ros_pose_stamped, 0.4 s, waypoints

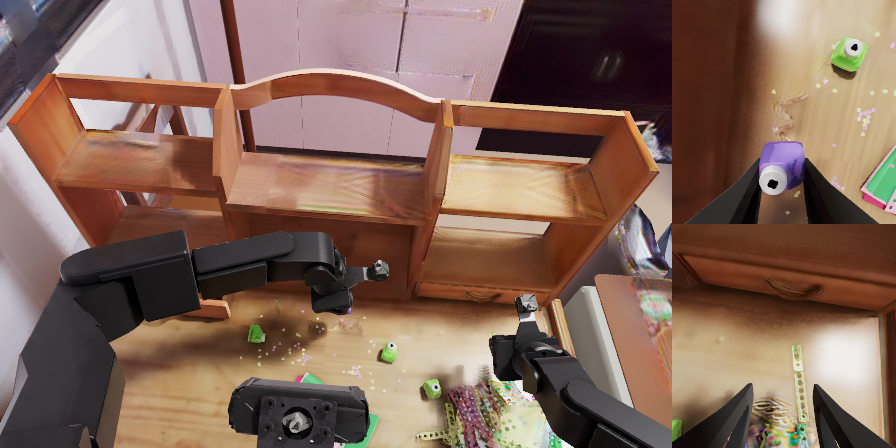R 373 -319 85, 64 9 -76, 16 -99 2, 45. L 425 -16 87, 5 -25 -97, -99 -15 -1, 29. Camera 1 -25 859, 62 3 -78, 8 -100 2
right_pose: {position: {x: 0.3734, y: -0.3185, z: 0.0854}, orientation: {x: -0.935, y: -0.077, z: -0.346, w: 0.019}}
right_gripper: {position: 0.0452}
left_pose: {position: {x: 0.4252, y: -0.0164, z: 0.0870}, orientation: {x: 0.752, y: -0.646, z: 0.104, w: 0.080}}
left_gripper: {position: 0.0290}

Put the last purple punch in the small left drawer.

right_pose: {position: {x: 0.2948, y: -0.2009, z: 0.0624}, orientation: {x: -0.917, y: -0.171, z: -0.354, w: 0.070}}
right_gripper: {position: 0.0466}
left_pose: {position: {x: 0.4041, y: 0.1281, z: 0.0875}, orientation: {x: 0.880, y: -0.457, z: 0.116, w: 0.059}}
left_gripper: {position: 0.0178}
